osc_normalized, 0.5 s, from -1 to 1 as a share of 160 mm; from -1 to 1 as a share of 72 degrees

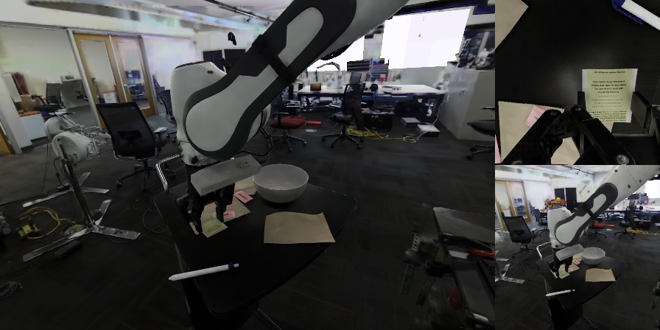R 705 102 51, 2 1 -100, 44 90 2, 53. Camera 417 452 401, 41 -81 -42, -90 -44 -5

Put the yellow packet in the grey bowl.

[-0.001, 0.001, 0.085, 0.002, 0.004, 0.000, 0.16]
